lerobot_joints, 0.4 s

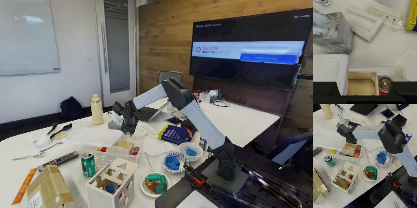R joints 18 136 104 -32 34 67, 531 111 163, 52 -42 -74, -77 -60 -20, 27. Camera -168 566 649, 68 -66 -33, -69 -73 3
{"j1.pos": 18.3, "j2.pos": 136.5, "j3.pos": 104.1, "j4.pos": -31.8, "j5.pos": 34.0, "j6.pos": 66.5, "grip.pos": 37}

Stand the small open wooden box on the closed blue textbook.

{"j1.pos": 17.3, "j2.pos": 139.9, "j3.pos": 100.8, "j4.pos": -30.5, "j5.pos": 33.2, "j6.pos": 65.5, "grip.pos": 40}
